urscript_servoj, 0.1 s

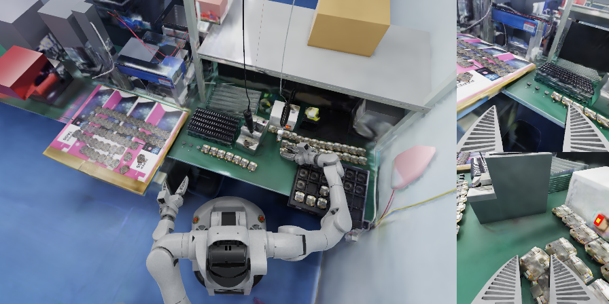R joints -57 -60 -14 -76 29 -20 55, 605 -355 34, 53 54 -65, 72 -70 0, 50. L joints 134 -17 -17 -169 -19 40 -12, 362 279 167, 92 0 -40, 12 -95 27, 114. Camera -105 -6 1406, 46 0 -89, 0 -100 -1
servoj([-0.9869, -1.0531, -0.2448, -1.3263, 0.5121, -0.3432, 0.9580]) # right
rq_move(149) # right
servoj([2.3452, -0.2909, -0.2985, -2.9483, -0.3398, 0.7064, -0.2106]) # left
rq_move(13) # left

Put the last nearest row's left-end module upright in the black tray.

servoj([-1.0706, -1.1221, -0.1525, -1.4150, 0.5828, -0.3938, 0.9454]) # right
rq_move(161) # right
servoj([2.1288, -0.2070, -0.5102, -2.9627, -0.5490, 0.9785, -0.1140]) # left
rq_move(35) # left
